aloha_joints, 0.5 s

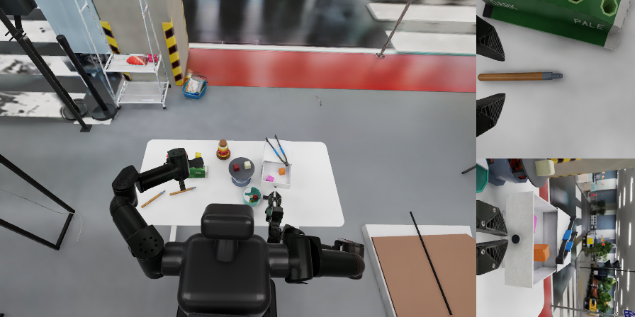R joints -12 -63 70 -121 -39 -23 -70, 412 -237 139, 97 -12 -21, -12 -99 0, 6. L joints -80 42 -95 -93 15 72 -59, 478 276 77, -4 8 -100, -94 -35 0, 45. Camera -169 -22 1339, 55 -1 -83, 1 -100 2
[-1.404, 0.738, -1.661, -1.632, 0.270, 1.249, -1.037, 0.47, -0.205, -1.092, 1.227, -2.113, -0.681, -0.396, -1.218, 0.06]

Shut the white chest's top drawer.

[-1.404, 0.738, -1.661, -1.632, 0.269, 1.249, -1.037, 0.47, -0.247, -1.073, 1.204, -2.076, -0.733, -0.375, -1.176, 0.06]
